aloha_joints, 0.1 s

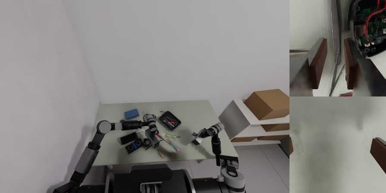R joints 134 -59 -94 -115 48 138 -16, 400 -465 45, 23 2 -97, 64 -75 14, 74. L joints -19 114 27 -62 56 -70 -15, 374 -59 52, 0 0 -100, 88 48 0, 16. Camera -40 27 1152, 67 -4 -74, -5 -100 0
[-0.337, 1.994, 0.464, -1.089, 0.983, -1.225, -0.255, 0.22, 2.341, -1.024, -1.637, -2.003, 0.831, 2.400, -0.280, 1.00]

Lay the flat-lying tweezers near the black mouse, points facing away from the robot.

[-0.313, 2.007, 0.492, -1.075, 0.985, -1.202, -0.301, 0.21, 2.341, -1.024, -1.637, -2.003, 0.831, 2.400, -0.280, 1.00]
